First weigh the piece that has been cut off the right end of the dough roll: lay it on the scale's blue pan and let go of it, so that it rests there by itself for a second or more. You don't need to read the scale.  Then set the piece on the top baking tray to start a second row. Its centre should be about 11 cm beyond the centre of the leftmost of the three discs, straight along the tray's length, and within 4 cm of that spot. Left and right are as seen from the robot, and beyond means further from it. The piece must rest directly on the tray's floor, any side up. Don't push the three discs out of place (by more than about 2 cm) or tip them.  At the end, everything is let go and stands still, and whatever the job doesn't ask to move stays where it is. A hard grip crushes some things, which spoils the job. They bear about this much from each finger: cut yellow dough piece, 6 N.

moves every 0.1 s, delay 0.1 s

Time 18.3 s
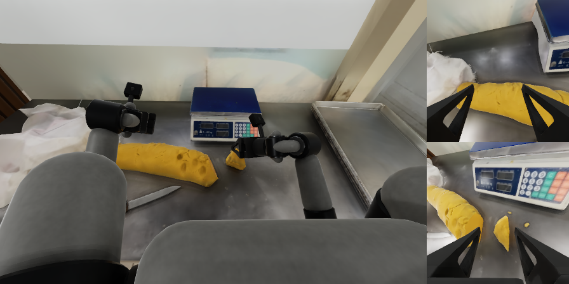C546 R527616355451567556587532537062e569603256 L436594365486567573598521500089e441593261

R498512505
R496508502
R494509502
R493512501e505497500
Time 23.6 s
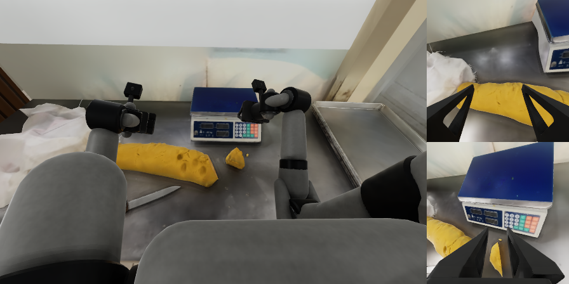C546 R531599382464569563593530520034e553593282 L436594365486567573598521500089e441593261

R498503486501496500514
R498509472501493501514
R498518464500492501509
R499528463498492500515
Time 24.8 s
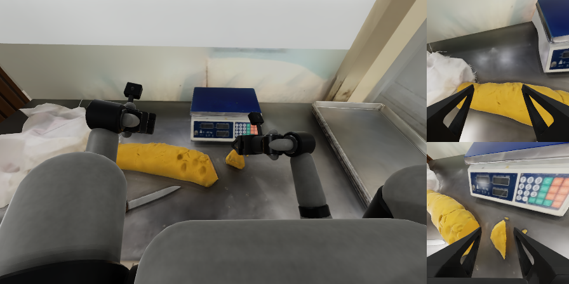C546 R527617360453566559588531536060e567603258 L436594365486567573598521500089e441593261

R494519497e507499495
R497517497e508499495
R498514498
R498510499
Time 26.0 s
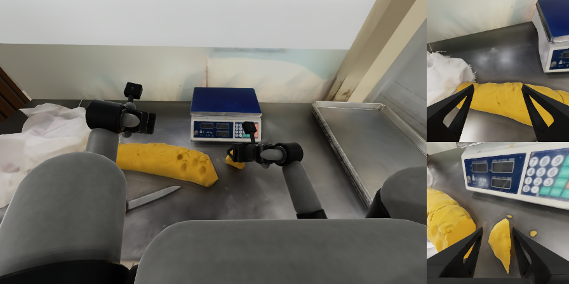C546 R523627360452566558588531536056e569603256 L436594365486567573598521500089e441593261

R500503498
R500503498
R501503499
R500502499
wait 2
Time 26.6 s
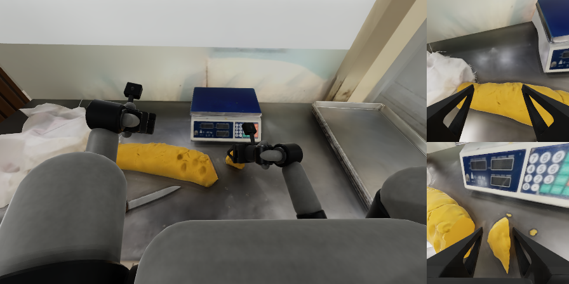C546 R523628359453566558588531536056e569603255 L436594365486567573598521500089e441593261

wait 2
R501500501500501500500
R502502501500503501500
R502503500499503501500
R502504500499503500500
R502501501
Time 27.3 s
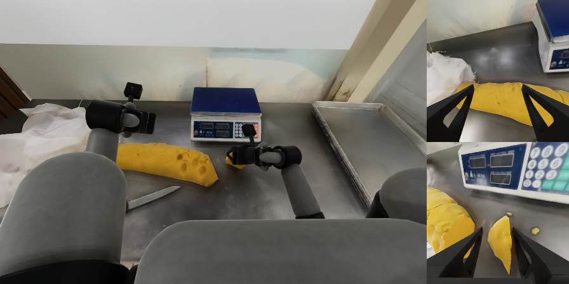C546 R523629359453566558588532535056e568604254 L436594365486567573598521500089e441593261

R502500501
R502499501
R502499501
R501499501
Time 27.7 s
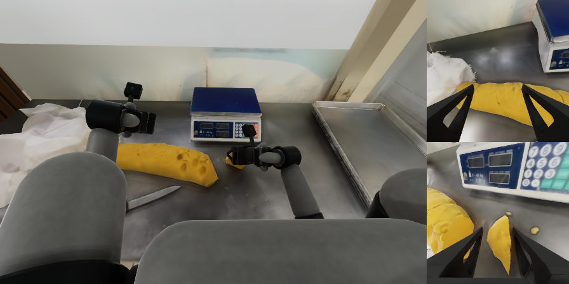C546 R523630359454567558589532534056e568604254 L436594365486567573598521500089e441593261

R501499501500500500484
R501499501500500500484
R501499501500500500492
hold
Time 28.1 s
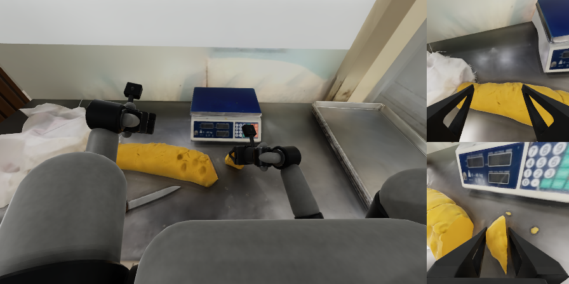C546 R524630359454567558589532533039e568604254 L436594365486567573598521500089e441593261

hold
hold
R500499500500500500495
R500499500500500500495
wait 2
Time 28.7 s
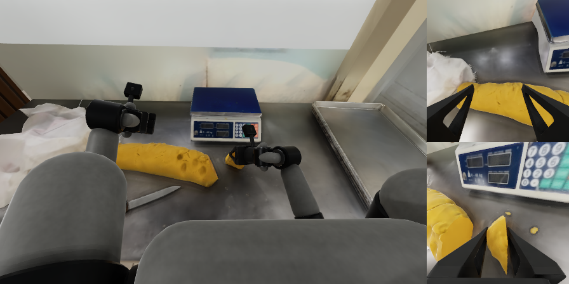C546 R524630359454567559589532533036e568604254 L436594365486567573598521500089e441593261

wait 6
R500489501
R500478502
R500462506500502500500
R499450511
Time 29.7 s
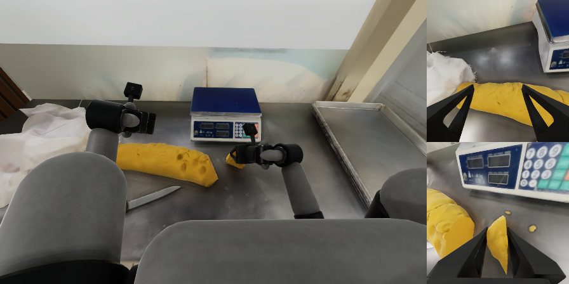C546 R524626358455568557589532532036e566604256 L436594365486567573598521500089e441593261

R500445524502504500500
R504446535501506500500
R505450545501508501500
R506455550502508501500
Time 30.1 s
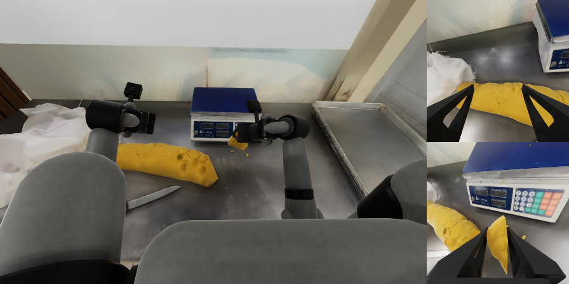C546 R526607369459568561591532526036e556600269 L436594365486567573598521500089e441593261

R506465553501508500500
R507470555501509499500e477465544
R506479559501508499500e480463540
R501483561502506502500
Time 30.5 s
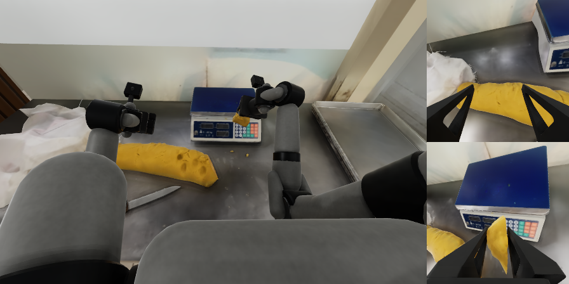C546 R530597390469569565595530512036e548588287 L436594365486567573598521500089e441593261

R502489557502507501500
R503491553502507500500
R500495544502504500500
R500498537502502500500
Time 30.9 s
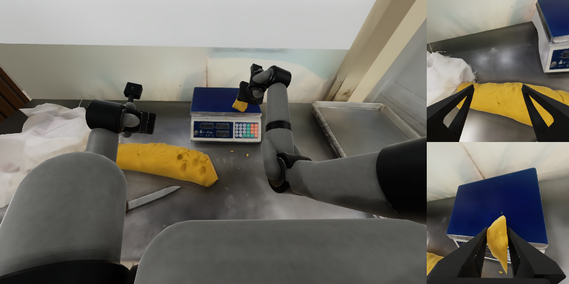C546 R533597412476569568595531502036e544573300 L436594365486567573598521500089e441593261

R499504522
R498506511e496488505
R499502505e495496501
R497500501
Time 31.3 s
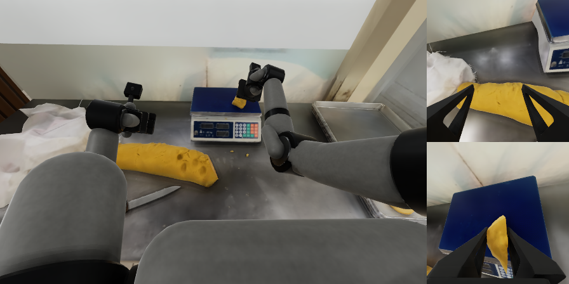C546 R533600420477568570595531501036e544564305 L436594365486567573598521500089e441593261

R496496502
R498496502
R498496502
R499495502
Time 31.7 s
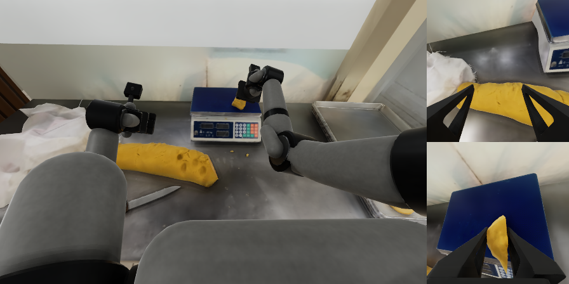C546 R533601420477569569595531501036e544564305 L436594365486567573598521500089e441593261

R499496501
R499498501
hold
R499498500
hold
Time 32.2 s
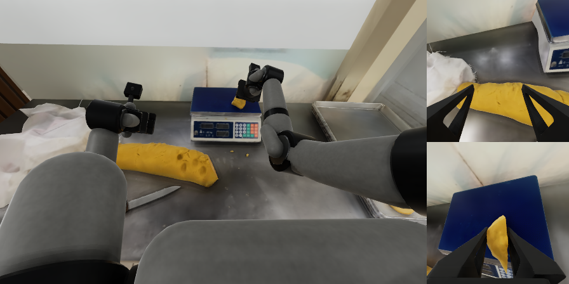C546 R533600420477568570595531501036e544564305 L436594365486567573598521500089e441593261

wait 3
R500501500
R500501500
R500503500
R500503500
R500503500
R501503500
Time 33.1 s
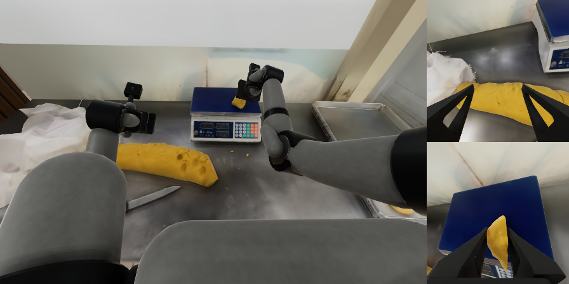C546 R533600420477568570595531501036e544564305 L436594365486567573598521500089e441593261

R500503501
R500504500
R501505500
R501504500
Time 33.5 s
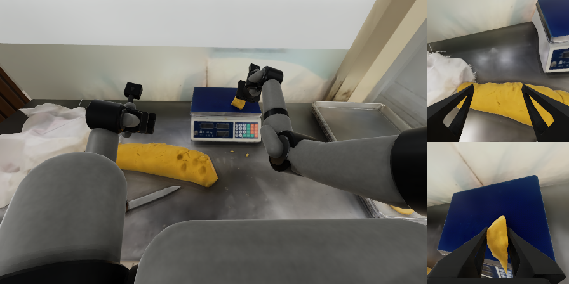C546 R533601421477568570595531501036e544564305 L436594365486567573598521500089e441593261

R501503500
R501504500
R501504500
R501505500
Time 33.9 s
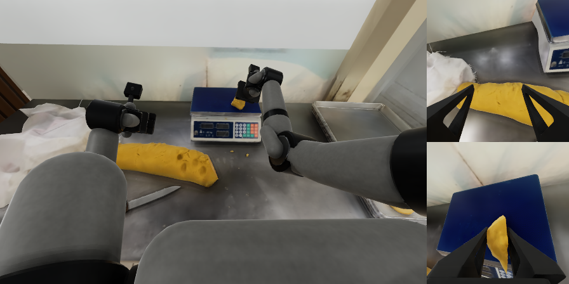C546 R533602421476567570595532502036e544564305 L436594365486567573598521500089e441593261

R500506500
R500500500
R500500500500500500500
hold
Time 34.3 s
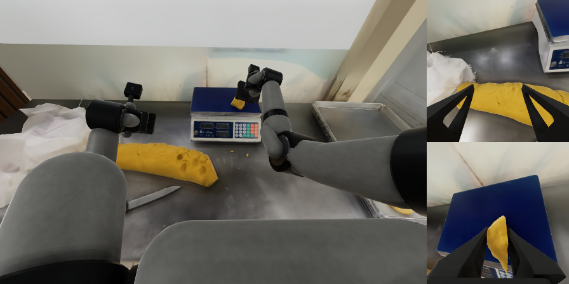C546 R532602421476567571595532502036e544564305 L436594365486567573598521500089e441593261

hold
R501501500500500500528
R501502500500500500528
R501501500500500500517
hold
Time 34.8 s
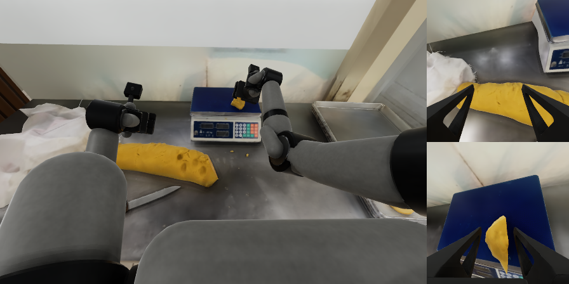C546 R532601421476567571595532502061e544564305 L436594365486567573598521500089e441593261

hold
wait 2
R500500499
R500499500
R500499499
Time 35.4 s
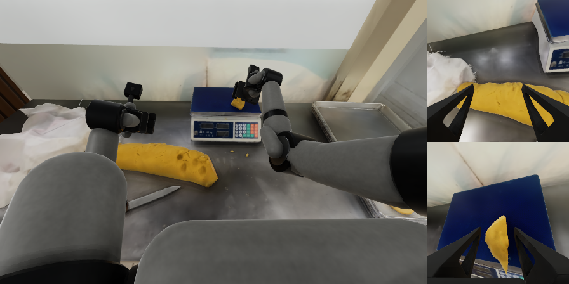C546 R532602421476567571595532502063e544564305 L436594365486567573598521500089e441593261

R500495501
R500497500
R501496500
R501497500
R500497500
R500498500
R500498500
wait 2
R500499499500500500478
R500499500500500500478
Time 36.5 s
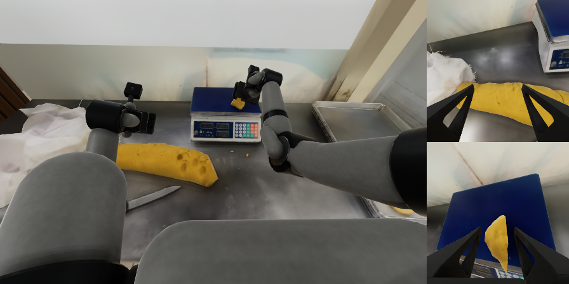C546 R532602421476567570595532502058e544564305 L436594365486567573598521500089e441593261

R500498500500500500489
hold
hold
hold
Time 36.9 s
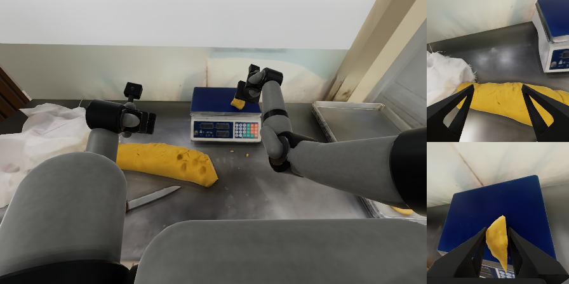C546 R533601421476567571595532502040e544564305 L436594365486567573598521500089e441593261

R500499500500500500495
R500499500500500500495
hold
hold
hold
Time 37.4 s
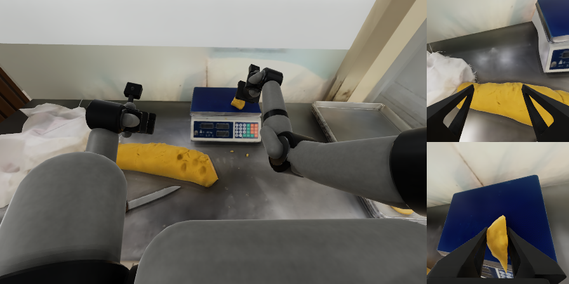C546 R533601421476567571595532502037e544564305 L436594365486567573598521500089e441593261

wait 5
R500499500500500500505
R500500500500500500505
hold
hold
hold
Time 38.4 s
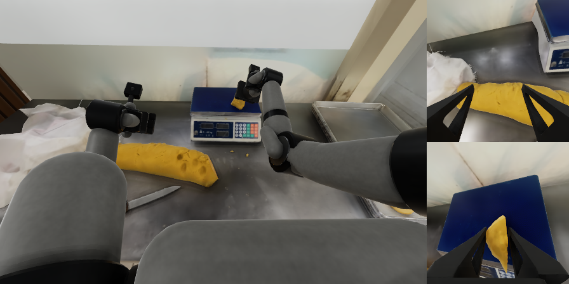C546 R533601421476567571595532502041e544564305 L436594365486567573598521500089e441593261

hold
R500499500500500500494
R500499500500500500494
hold
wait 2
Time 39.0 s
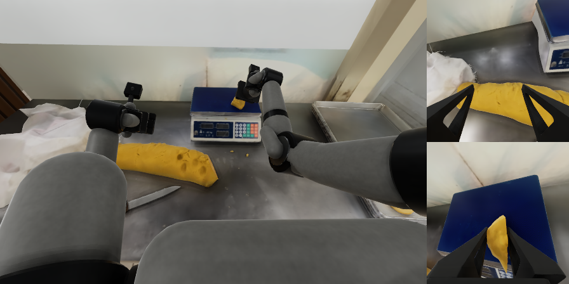C546 R533601421476567571595532502036e544564305 L436594365486567573598521500089e441593261

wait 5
R504490498
R507480496
R519475490
R529477483
R543491474500503500500
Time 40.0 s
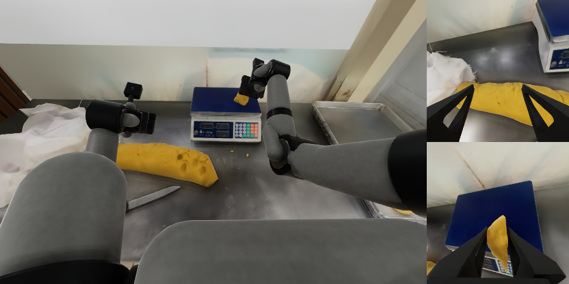C546 R537593418476567571595532502036e545567304 L436594365486567573598521500089e441593261

R549507468499505500500
R550513465499505500500
R550511465499504500500
R551507466500504500500
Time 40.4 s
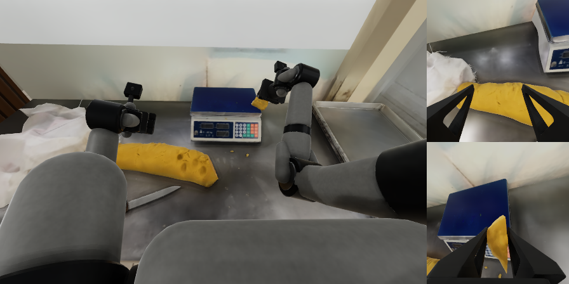C546 R555593406480567572595531497036e552578297 L436594365486567573598521500089e441593261

R553506466500504500500
R551508466499504500500
R551507466499504500500
R550506466500504500500
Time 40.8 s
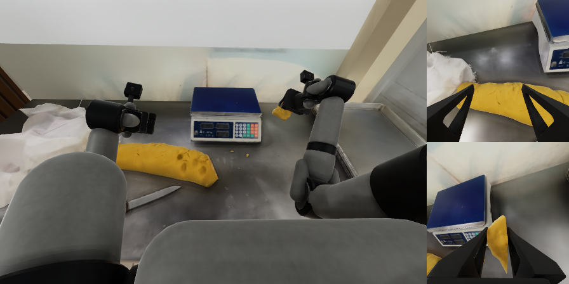C546 R574595395484567572595531492036e561586290 L436594365486567573598521500089e441593261

R551505466500504499500
R550506466500504500500
R550505466500504500500
R550505465499504499500
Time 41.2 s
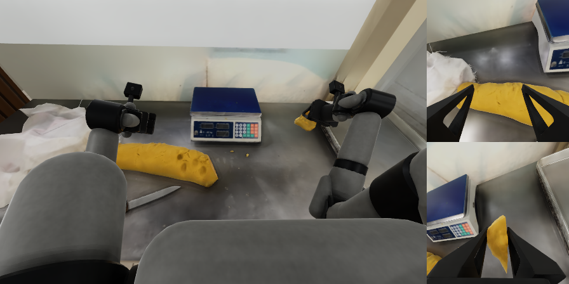C546 R597597380488567574594532486036e573591280 L436594365486567573598521500089e441593261

R549505466499503499500
R549504466500503500500
R550504466500504499500
R550505466500504499500e530496468
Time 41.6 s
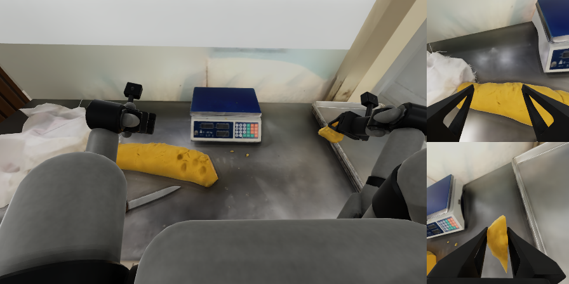C546 R617599367492567573593532481036e583592270 L436594365486567573598521500089e441593261

R550504467500503499500e530493468
R555506464499505498500
R552504466500504499500
R550505467500504499500
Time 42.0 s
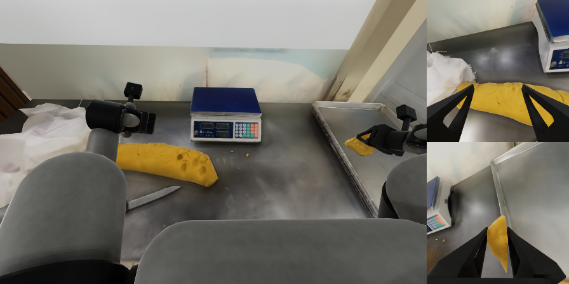C546 R635601355496567574592532476036e593591260 L436594365486567573598521500089e441593261

R550505467500505499500
R541515473500504499500
R532525480
R517532489e504499484
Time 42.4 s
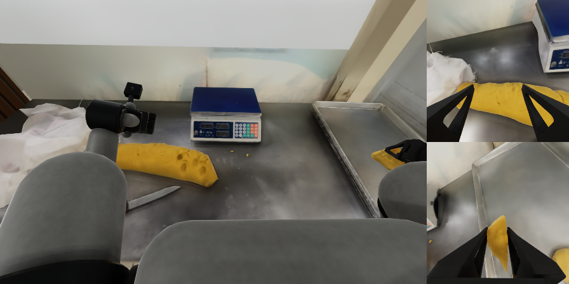C546 R656606342501567574590531470036e600588251 L436594365486567573598521500089e441593261

R508533494e500501488
R502526499
R503518500
R503508500
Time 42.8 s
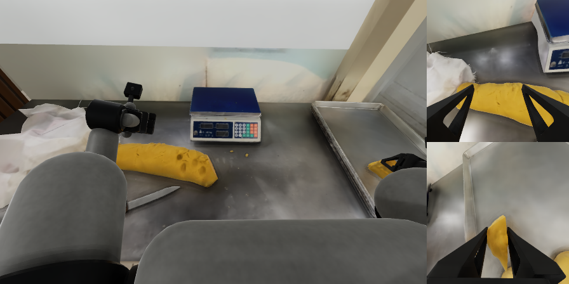C546 R659618340500567574590532471036e600588247 L436594365486567573598521500089e441593261

R501503500
R502500499
hold
R502500500
R502499500
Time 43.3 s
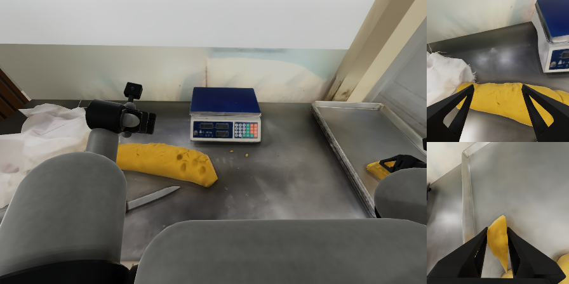C546 R659619340500567574590532471036e600588247 L436594365486567573598521500089e441593261

hold
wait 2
R501501500
R500502500
R500503499
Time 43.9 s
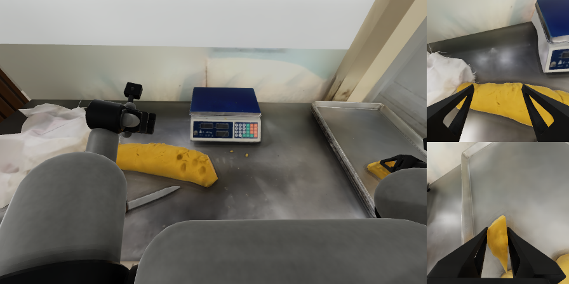C546 R659619340501567574590531471036e600589247 L436594365486567573598521500089e441593261

R499504500
R500503500
R499503500
R500503500
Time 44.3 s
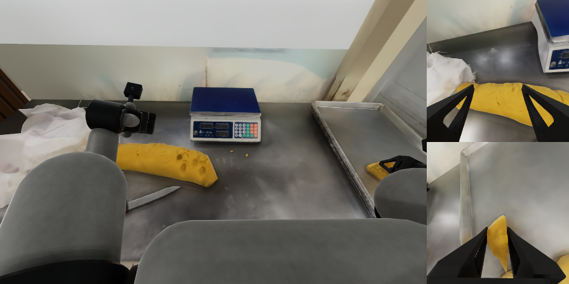C546 R659620340501567574590531471036e600589247 L436594365486567573598521500089e441593261

R499503500
R499503500
R499503500
R499504500
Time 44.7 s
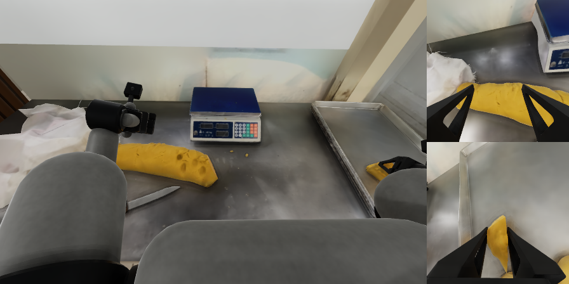C546 R659621340501567574590531471036e599589247 L436594365486567573598521500089e441593261

R500500500
hold
hold
hold
R500500500500500500526
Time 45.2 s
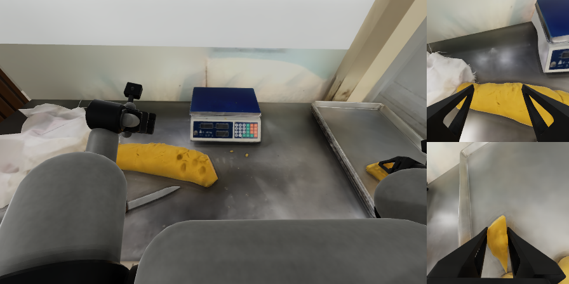C546 R660621340501567575590531471036e599589247 L436594365486567573598521500089e441593261

R500500500500500500526
R499500500500500500516
hold
hold
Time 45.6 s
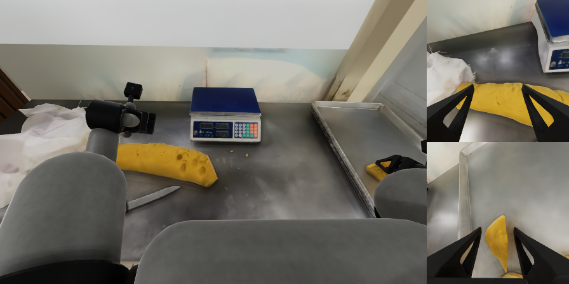C546 R660621340501567575590531471061e599589247 L436594365486567573598521500089e441593261

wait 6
R503491498
R505482496
R505468495
R508456495
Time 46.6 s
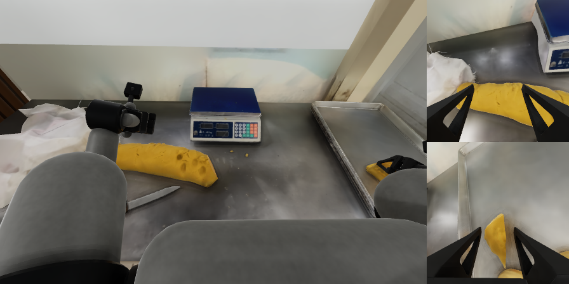C546 R661619338502568573590531469061e600588246 L436594365486567573598521500089e441593261

R503458497
R499464497
R497471499
R498475500
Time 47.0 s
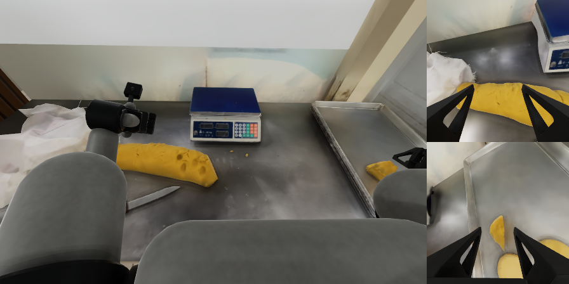C546 R662607335503568573590530468061e603585246 L436594365486567573598521500089e441593261

R498483501
R498489502
R498493503
R498493503
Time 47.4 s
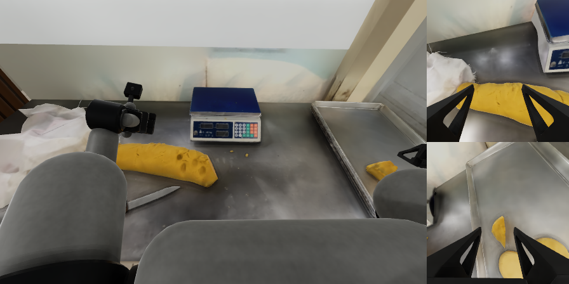C546 R662603335503568573590530469061e604584246 L436594365486567573598521500089e441593261

R498493503
R498493503
R499494502
R500496500
R500497500
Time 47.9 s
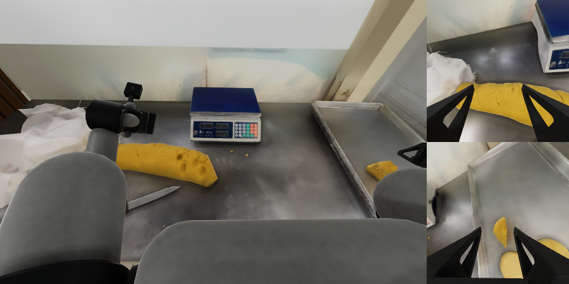C546 R662602336502568573590531469061e604584246 L436594365486567573598521500089e441593261

hold
hold
hold
hold
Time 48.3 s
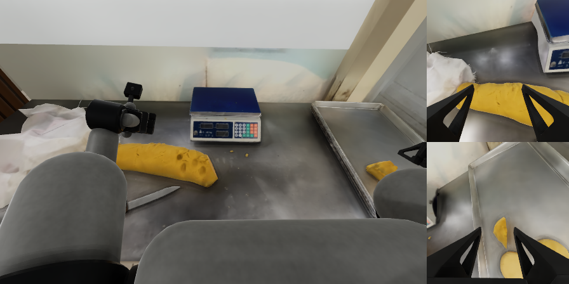C546 R662602336502568574590531470061e604584246 L436594365486567573598521500089e441593261

hold
hold
hold
hold
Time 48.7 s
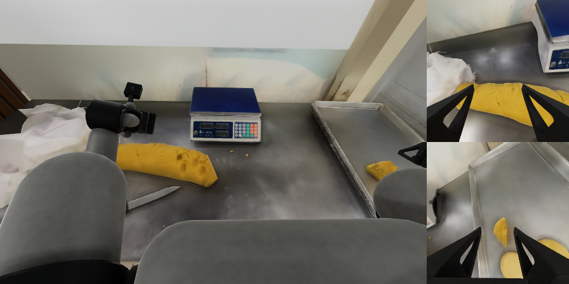C546 R662602336502567574590531470061e604584246 L436594365486567573598521500089e441593261

hold
hold
hold
hold
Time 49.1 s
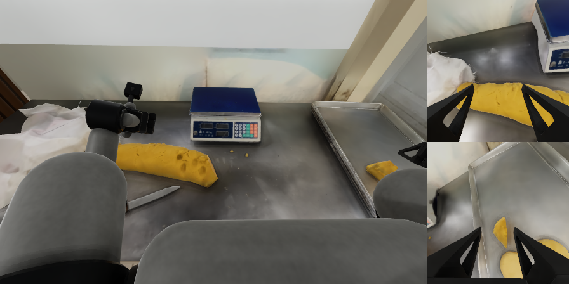C546 R662602336502567574590531470061e604584246 L436594365486567573598521500089e441593261

done
